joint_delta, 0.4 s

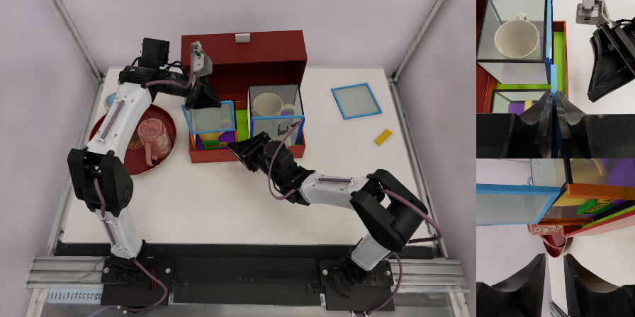R joints 46 93 42 34 10 80, 325 36 154, 78 56 -29, -9 -35 -93, 22. L joints -12 106 104 -44 65 43, 394 79 279, 6 -93 -35, -100 -7 1, 6. Camera -174 9 981, 49 2 -87, 1 -100 -1

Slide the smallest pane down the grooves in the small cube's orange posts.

R500500500500500500501 L502482457528500503494
